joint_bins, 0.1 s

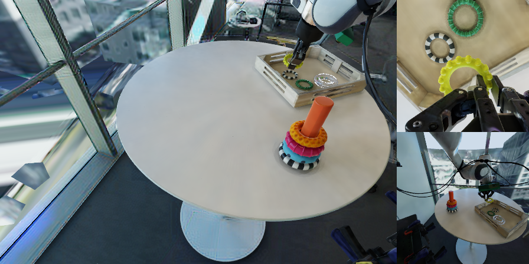R joints -10 40 3 -93 -9 146 -41, 742 -98 106, 21 -9 -97, -64 74 -21, 14. Camera 281 510 499, 61 -32 -72, -47 -88 -1

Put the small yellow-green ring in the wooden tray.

125 130 128 130 128 129 125 0
